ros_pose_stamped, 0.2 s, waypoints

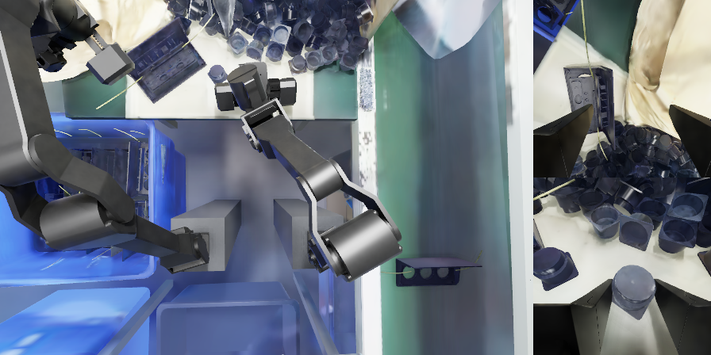R 421 10 32, 74 7 -67, 9 -100 0, 37. L 438 302 190, 30 21 -93, 75 56 36, 75. Camera 163 6 643, 2 -4 -100, -1 -100 4
right_pose: {position: {x: 0.4213, y: 0.0096, z: 0.0322}, orientation: {x: -0.912, y: -0.041, z: -0.407, w: 0.021}}
right_gripper: {position: 0.0372}
left_pose: {position: {x: 0.4381, y: 0.3024, z: 0.1900}, orientation: {x: 0.441, y: 0.878, z: 0.163, w: 0.089}}
left_gripper: {position: 0.0749}

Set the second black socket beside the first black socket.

right_pose: {position: {x: 0.4211, y: 0.0101, z: 0.0460}, orientation: {x: -0.912, y: -0.041, z: -0.407, w: 0.021}}
right_gripper: {position: 0.0327}
left_pose: {position: {x: 0.4380, y: 0.3024, z: 0.1901}, orientation: {x: 0.441, y: 0.878, z: 0.163, w: 0.089}}
left_gripper: {position: 0.0757}
